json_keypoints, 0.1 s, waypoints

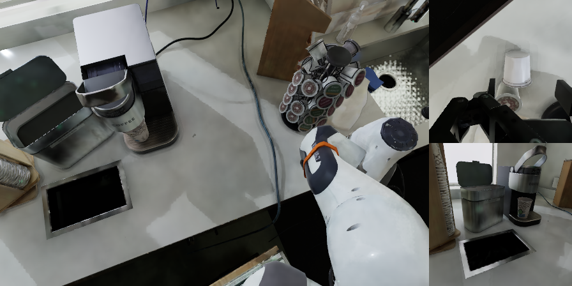R 264 -526 98, 11 -22 -97, 73 68 -7, 70. Camera 226 -51 860, 32 -17 -93, -47 -88 0
{"arm": {"points": [251.0, -499.7, 214.0, 231.4, -556.4, 100.7, 297.3, -495.6, 94.5]}}

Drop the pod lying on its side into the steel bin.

{"arm": {"points": [258.6, -510.4, 180.0, 240.4, -568.7, 67.5, 301.6, -504.3, 59.6]}}
